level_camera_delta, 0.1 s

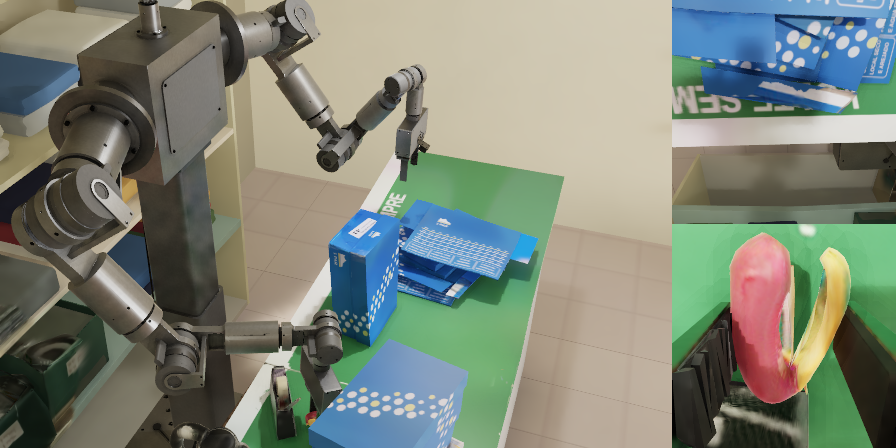R -47 1484 1341, -8 100 -3, 34 0 -94, 36. L 215 1206 2052, -2 100 0, -37 -1 -93, 96. Camera 1518, 0 56 83, 100 0 0

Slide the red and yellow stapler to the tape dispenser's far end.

R493512490500500500494
